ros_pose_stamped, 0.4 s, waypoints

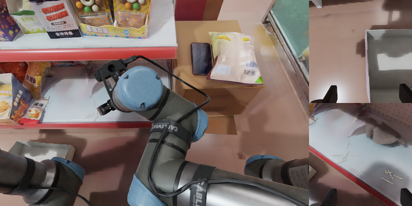R 381 97 436, 46 31 -84, 55 -84 -1, 88. L 281 708 126, 21 -2 -98, -10 -100 0, 88. Camera 68 -21 945, 51 0 -86, -2 -100 -1
right_pose: {position: {x: 0.3815, y: 0.0968, z: 0.4359}, orientation: {x: -0.918, y: -0.274, z: -0.274, w: 0.086}}
right_gripper: {position: 0.0876}
left_pose: {position: {x: 0.2809, y: 0.7078, z: 0.1263}, orientation: {x: 0.993, y: -0.047, z: 0.104, w: 0.006}}
left_gripper: {position: 0.0876}

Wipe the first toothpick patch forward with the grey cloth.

right_pose: {position: {x: 0.4394, y: 0.1624, z: 0.2866}, orientation: {x: -0.879, y: -0.338, z: -0.313, w: 0.126}}
left_pose: {position: {x: 0.2809, y: 0.7079, z: 0.1264}, orientation: {x: 0.993, y: -0.047, z: 0.103, w: 0.006}}
